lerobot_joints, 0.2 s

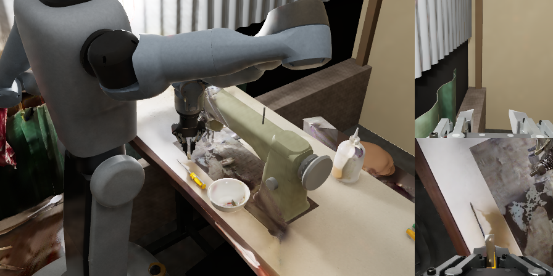R joints -133 -49 74 139 113 -36 37, 231 -89 78, 8 16 -98, 90 -44 0, 10. L joints 81 -62 -24 -117 -28 11 -21, 514 286 133, 98 7 -21, 7 -100 0, 42. Camera -339 -950 909, 48 64 -60, 80 -59 0
{"right_j1.pos": -133.2, "right_j2.pos": -48.6, "right_j3.pos": 74.4, "right_j4.pos": 139.1, "right_j5.pos": 112.7, "right_j6.pos": -35.7, "right_j7.pos": 36.9, "right_grip.pos": 9, "left_j1.pos": 81.2, "left_j2.pos": -62.4, "left_j3.pos": -24.4, "left_j4.pos": -117.2, "left_j5.pos": -27.6, "left_j6.pos": 10.8, "left_j7.pos": -21.3, "left_grip.pos": 40}

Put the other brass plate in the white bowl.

{"right_j1.pos": -121.3, "right_j2.pos": -35.7, "right_j3.pos": 60.7, "right_j4.pos": 141.1, "right_j5.pos": 95.6, "right_j6.pos": -41.7, "right_j7.pos": 21.1, "right_grip.pos": 0, "left_j1.pos": 81.2, "left_j2.pos": -62.4, "left_j3.pos": -24.4, "left_j4.pos": -117.2, "left_j5.pos": -27.6, "left_j6.pos": 10.8, "left_j7.pos": -21.3, "left_grip.pos": 41}
